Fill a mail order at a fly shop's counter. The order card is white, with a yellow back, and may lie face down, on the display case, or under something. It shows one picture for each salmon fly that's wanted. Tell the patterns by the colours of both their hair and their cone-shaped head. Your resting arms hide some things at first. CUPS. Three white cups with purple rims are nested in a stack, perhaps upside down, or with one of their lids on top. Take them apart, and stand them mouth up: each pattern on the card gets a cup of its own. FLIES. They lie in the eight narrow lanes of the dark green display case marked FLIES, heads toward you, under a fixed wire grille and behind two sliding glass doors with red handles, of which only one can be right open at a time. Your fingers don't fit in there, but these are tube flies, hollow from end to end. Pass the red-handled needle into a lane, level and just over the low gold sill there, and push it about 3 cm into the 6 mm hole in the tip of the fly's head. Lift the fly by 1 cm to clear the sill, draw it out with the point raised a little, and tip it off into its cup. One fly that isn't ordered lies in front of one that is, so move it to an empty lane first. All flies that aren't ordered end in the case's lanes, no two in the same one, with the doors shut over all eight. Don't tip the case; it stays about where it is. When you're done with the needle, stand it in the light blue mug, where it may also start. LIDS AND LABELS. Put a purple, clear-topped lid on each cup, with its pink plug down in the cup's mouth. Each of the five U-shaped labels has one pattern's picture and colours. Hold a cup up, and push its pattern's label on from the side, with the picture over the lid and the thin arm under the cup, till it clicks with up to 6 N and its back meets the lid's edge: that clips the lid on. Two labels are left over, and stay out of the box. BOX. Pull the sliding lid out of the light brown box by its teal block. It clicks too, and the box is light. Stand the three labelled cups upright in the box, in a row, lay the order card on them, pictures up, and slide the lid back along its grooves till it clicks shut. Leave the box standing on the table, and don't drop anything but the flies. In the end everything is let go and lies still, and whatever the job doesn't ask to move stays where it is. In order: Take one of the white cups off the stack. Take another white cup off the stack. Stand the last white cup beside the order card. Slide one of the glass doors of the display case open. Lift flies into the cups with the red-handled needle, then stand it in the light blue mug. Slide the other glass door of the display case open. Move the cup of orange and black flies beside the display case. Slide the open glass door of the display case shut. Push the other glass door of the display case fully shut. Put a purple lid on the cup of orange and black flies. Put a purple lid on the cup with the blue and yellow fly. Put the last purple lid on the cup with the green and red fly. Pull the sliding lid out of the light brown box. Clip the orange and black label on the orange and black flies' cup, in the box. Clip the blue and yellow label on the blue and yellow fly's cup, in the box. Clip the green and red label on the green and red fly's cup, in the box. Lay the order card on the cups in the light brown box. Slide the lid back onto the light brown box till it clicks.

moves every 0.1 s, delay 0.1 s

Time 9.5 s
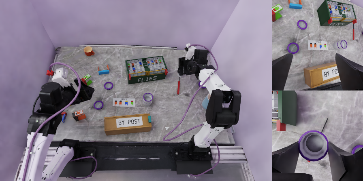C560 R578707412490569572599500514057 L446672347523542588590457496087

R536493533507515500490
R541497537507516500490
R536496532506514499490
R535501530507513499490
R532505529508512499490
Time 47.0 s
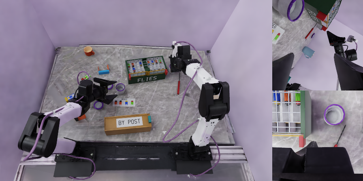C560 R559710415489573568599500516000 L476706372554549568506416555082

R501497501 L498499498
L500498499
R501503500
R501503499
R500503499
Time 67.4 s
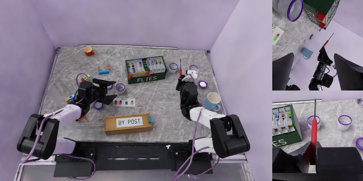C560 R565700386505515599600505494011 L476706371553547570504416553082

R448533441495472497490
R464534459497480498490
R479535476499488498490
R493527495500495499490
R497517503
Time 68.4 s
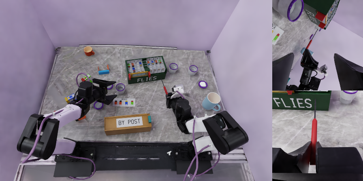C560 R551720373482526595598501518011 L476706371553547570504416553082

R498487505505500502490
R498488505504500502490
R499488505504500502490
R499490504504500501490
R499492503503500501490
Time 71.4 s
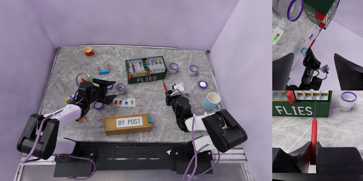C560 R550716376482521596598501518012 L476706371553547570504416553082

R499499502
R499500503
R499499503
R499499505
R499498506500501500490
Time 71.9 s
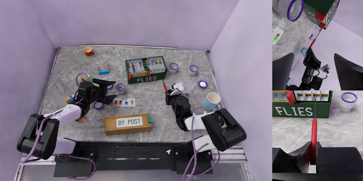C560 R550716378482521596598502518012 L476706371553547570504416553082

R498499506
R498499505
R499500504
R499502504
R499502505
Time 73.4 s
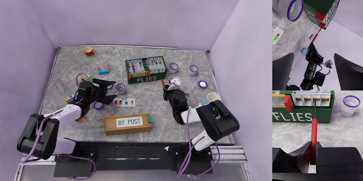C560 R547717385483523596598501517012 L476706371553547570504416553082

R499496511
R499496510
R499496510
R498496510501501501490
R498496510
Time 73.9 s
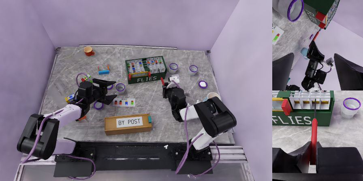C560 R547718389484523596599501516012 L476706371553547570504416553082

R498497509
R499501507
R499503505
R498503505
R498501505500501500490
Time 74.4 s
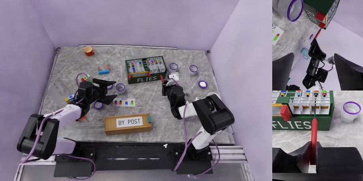C560 R546717392484523596599501516012 L476706371553547570504416553082

R498501506
R499500504
R499500502
hold
hold
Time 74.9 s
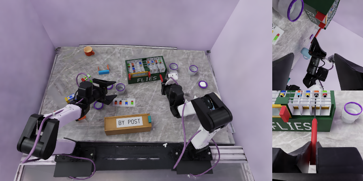C560 R546718394484523596599501516012 L476706371553547570504416553082

hold
R500499501
R500500502
R500500502
R500500503
R500499503
R500498504
R500498504
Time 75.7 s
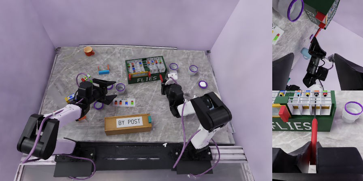C560 R545718394484523596599501516012 L476706371553547570504416553082

R500498504
R500499504
R501499504
R501499503
R501499502
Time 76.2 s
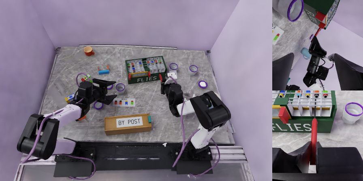C560 R545718395484523596599501516012 L476706371553547570504416553082

R501499502
R501498501
R501498501
R501498501
R501499501
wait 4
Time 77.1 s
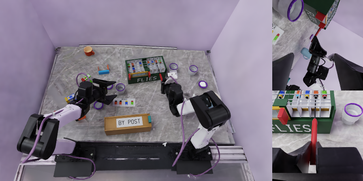C560 R545718396485522596599501515012 L476706371553547570504416553082

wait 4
R500500501
hold
R500500502
hold
R499500502
hold
R499500501
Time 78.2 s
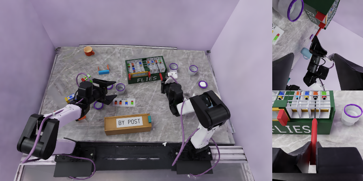C560 R545718397485522596599502515012 L476706371553547570504416553082

R499500501
R499500502
hold
R500502501
R500503501
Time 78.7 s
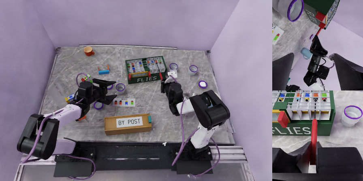C560 R545717397485522596599502515012 L476706371553547570504416553082

R500503501
R500502501
R500501501
R500500502
R500501502
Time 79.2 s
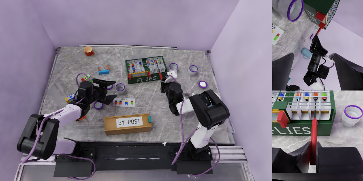C560 R545718398485522596599502515012 L476706371553547570504416553082

R500501503500501500490
R500503502
R500502502
R499500503
R499499502
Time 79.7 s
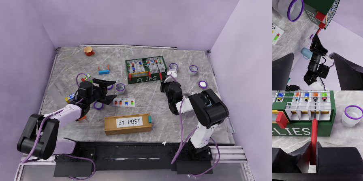C560 R545718399485522596599502515012 L476706371553547570504416553082

hold
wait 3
R500501501
R499501502
R499501503
R499500504
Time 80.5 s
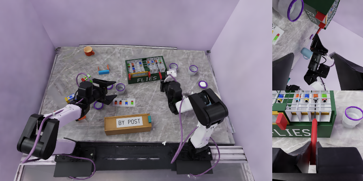C560 R544718400485522596599502515012 L476706371553547570504416553082

R498499505
R498500506
R498500507
R499502507
R499502507
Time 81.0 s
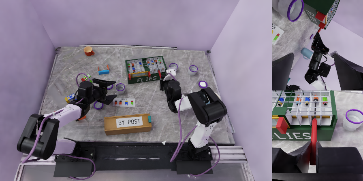C560 R544718402485521597599502515012 L476706371553547570504416553082

R499502507500501500490
R500502505
R501502502
hold
R501498501
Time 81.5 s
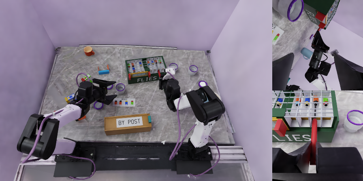C560 R543719404485521597599502515012 L476706371553547570504416553082

R501498501
R501498501
R501498501
R501498501
R501498501
R501498501
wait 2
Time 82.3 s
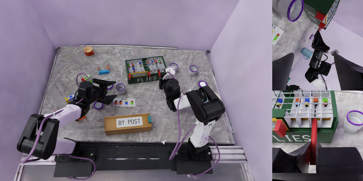C560 R543718404486521597599502514012 L476706371553547570504416553082

hold
R500497501
R500495501502500501490
R500494502
R500494501503500501490
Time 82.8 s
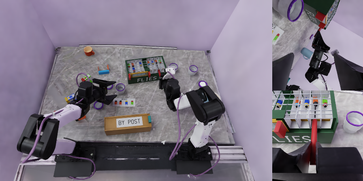C560 R543718404486521597599502514012 L476706371553547570504416553082

R500494501
R500494501
R500495500
R500497499
R501497499
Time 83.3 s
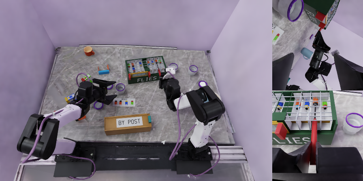C560 R543717404486519597599502514012 L476706371553547570504416553082

R501498498
R501500498
R501501497
R501501497
R501502496
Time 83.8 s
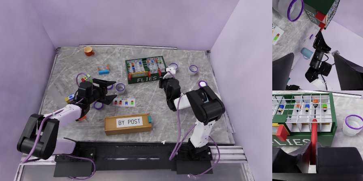C560 R543716405486517597599503514012 L476706371553547570504416553082

R501502496
R501501496
R501499498
R500497499
R500497499
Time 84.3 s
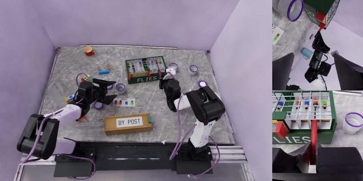C560 R544717404486518597599502514012 L476706371553547570504416553082

hold
hold
R500502498
R500501498
hold
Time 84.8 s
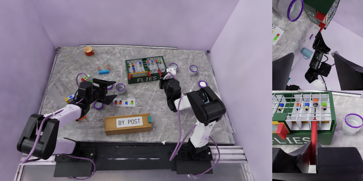C560 R544716403486518597599502514012 L476706371553547570504416553082

hold
R500499499
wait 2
R500500499
R500500498
R500500498
R500500498
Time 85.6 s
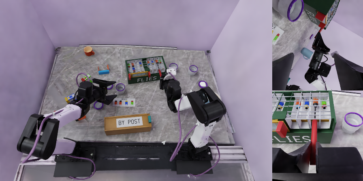C560 R544716403486518597599502514012 L476706371553547570504416553082

R499499498
R499499498
hold
hold
hold
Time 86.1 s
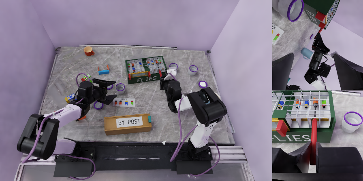C560 R544716402486518597599502514012 L476706371553547570504416553082

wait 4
R500500499
hold
R500500498
R500499498499499500490
R500498498
R499499497
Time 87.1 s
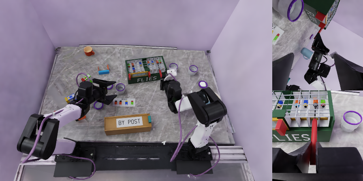C560 R545715402486518597599502513012 L476706371553547570504416553082

R499503495
R498503495
R499503494
R499502494
R499503493
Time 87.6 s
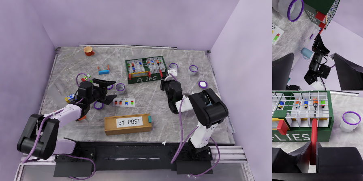C560 R545715400486518597599502513012 L476706371553547570504416553082

R498503493
R498503493
R498502492
R498502492
R497502492
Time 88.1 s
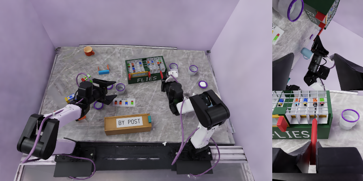C560 R546715398487519597599502513012 L476706371553547570504416553082

R497501493
R497502493499498500490
R497501493
R497500493
R497501492
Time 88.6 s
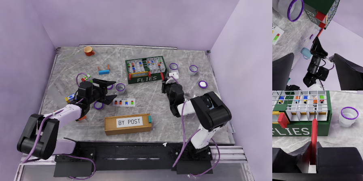C560 R547715396487519597599502513012 L476706371553547570504416553082

R497501492
R497502492
R496502493
R496501493
R496501493
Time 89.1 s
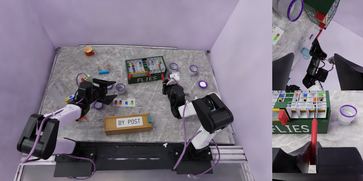C560 R547715393486519597599502513012 L476706371553547570504416553082

R496501492499498500490
R496501492
R496501493
R496503494
R496503496
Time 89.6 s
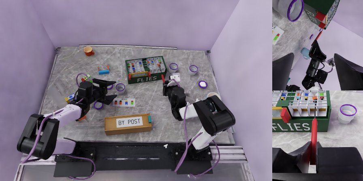C560 R548715391486519597599502514012 L476706371553547570504416553082

R496504497
R496504498
R497504498
R497504498
R497504498
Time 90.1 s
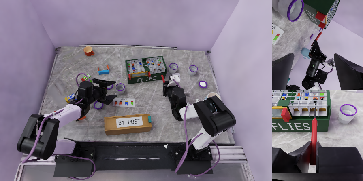C560 R547715391485519597599502514012 L476706371553547570504416553082

R497504498
R498504499
R500504499
R501503500
R501503500
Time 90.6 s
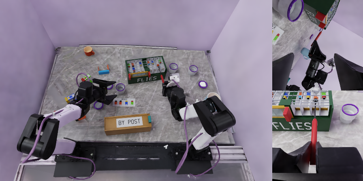C560 R546715390485519597599502515012 L476706371553547570504416553082

R501502500
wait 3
R501500499
R501500497
R501500495
R501500493
R502497494500499500490
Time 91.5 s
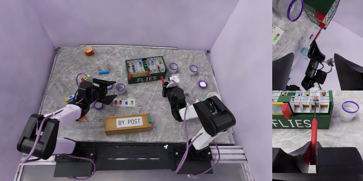C560 R547717389485521597599501515012 L476706371553547570504416553082

R501496494
R501495494
R500497494
R501498493
R500498494
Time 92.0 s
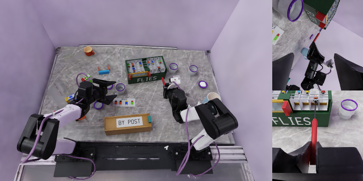C560 R548716387485521597599501515012 L476706371553547570504416553082

R500498493
R500497494
R499497493
R499496494
R499497493
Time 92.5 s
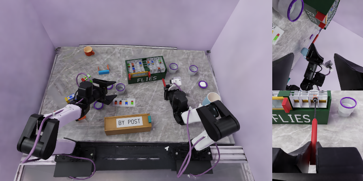C560 R549716385485521597599501515012 L476706371553547570504416553082

R498498493501498501490
R498499492
R498498493
R498495494
R497494494502498501490
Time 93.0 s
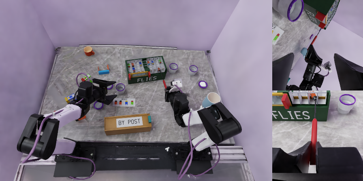C560 R550717382485522596599501515012 L476706371553547570504416553082

R497494494
R497496493
R497498492
R498498491
R498496488501498501490
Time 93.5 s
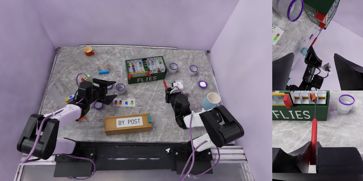C560 R550716380484521596599501516012 L476706371553547570504416553082

R499494486502498501490
R499491484503498501490
R500489484503498501490
R500489486
R500490488502500500490
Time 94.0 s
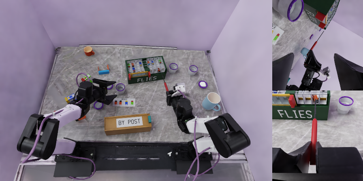C560 R551711374482516597598502518012 L476706371553547570504416553082

R499497492
R500505495
R502508498497501498490
R502507499
R501505499
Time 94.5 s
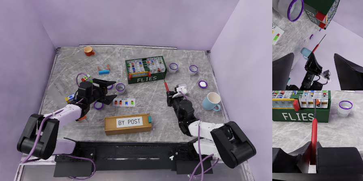C560 R550710372481515597598502519012 L476706371553547570504416553082

R501504499
R501504499
R500503499
R500502499
hold
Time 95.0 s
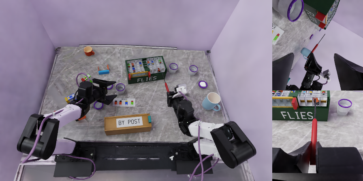C560 R551710372482516597598502518012 L476706371553547570504416553082

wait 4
R504496504
R508491507500502500490
R511485511
R511475514501502501490
R510468518503501502490
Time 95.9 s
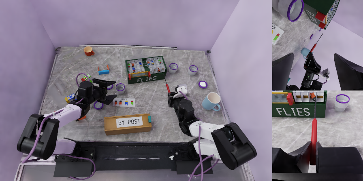C560 R554712372485519597599501515012 L476706371553547570504416553082

R508467520503501502490
R510474519
R511479520501500500490
R513482521501500500490
R512484522502500500490
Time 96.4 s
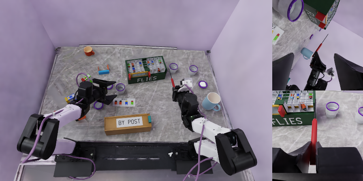C560 R560705378490519598600502509012 L476706371553547570504416553082

R512490522502500500490
R511495522503500500490
R510496522504500500490
R509492523507500500490
R508489524509499500490
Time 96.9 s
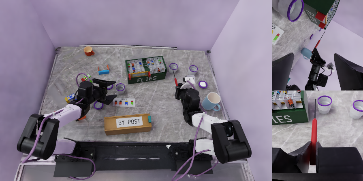C560 R566713383495527596600502504012 L476706371553547570504416553082

R508488524511499500490
R507489524511499500490
R506489523511499501490
R503484520511499501490
R503482519512499501490
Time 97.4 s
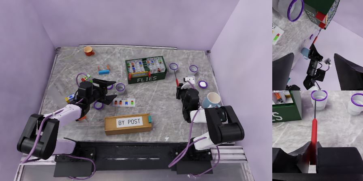C560 R570719387498528596600502502011 L476706371553547570504416553082

R502480518512498500490
R503483517510499500490
R504485516509499500490
R503485515509499500490
R504486516509499500490
